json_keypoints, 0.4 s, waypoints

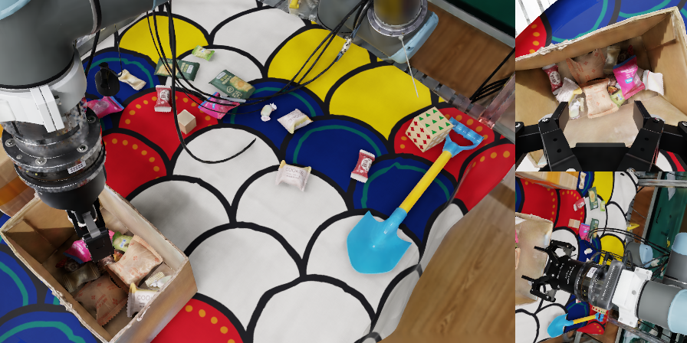R 736 31 181, 15 1 -99, -33 -94 -6, 74. Camera 784 327 744, -41 -28 -87, -62 79 4
{"arm": {"points": [718.4, 30.2, 299.6, 751.6, 75.3, 183.5, 720.5, -13.0, 178.2]}}

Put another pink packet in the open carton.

{"arm": {"points": [680.4, -25.2, 333.5, 707.8, 20.1, 215.9, 679.6, -69.6, 212.5]}}
